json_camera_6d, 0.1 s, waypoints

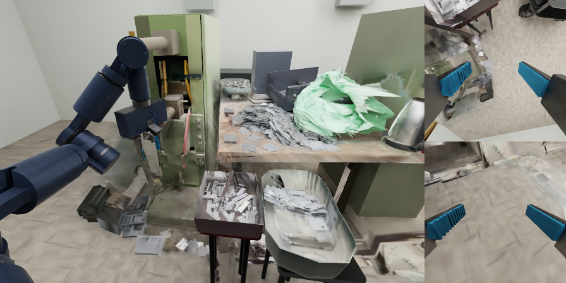R 682 716 581, 44 31 84, 82 24 -52, 92. L -207 32 673, 1 88 47, -48 42 -77, 71. Base. Head 34 28. Camera 442, -1 -88 -48
{"right": {"position": [0.682, 0.716, 0.581], "rotation": [0.364, -0.920, 0.143, 0.820, 0.244, -0.518], "gripper": 0.092}, "left": {"position": [-0.207, 0.032, 0.673], "rotation": [0.878, 0.214, -0.428, -0.478, 0.416, -0.774], "gripper": 0.071}, "base": [0.000, 0.000, 0.000], "head": [0.593, 0.487]}

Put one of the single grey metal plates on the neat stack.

{"right": {"position": [0.683, 0.716, 0.581], "rotation": [0.367, -0.919, 0.143, 0.817, 0.245, -0.522], "gripper": 0.092}, "left": {"position": [-0.207, 0.032, 0.673], "rotation": [0.881, 0.210, -0.425, -0.473, 0.418, -0.775], "gripper": 0.069}, "base": [0.020, 0.002, -0.039], "head": [0.590, 0.487]}
